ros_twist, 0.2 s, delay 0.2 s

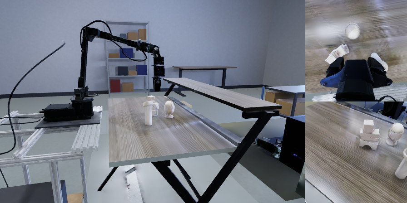R 328 -68 146, 3 -3 -100, -16 -99 3, 56. Camera 111 -864 283, 24 94 -24, 97 -24 0

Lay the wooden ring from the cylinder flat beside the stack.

twist: {linear: {x: -0.067, y: -0.038, z: -0.005}, angular: {x: -0.39, y: -0.09, z: -0.14}}
gripper: {position: 0.056}
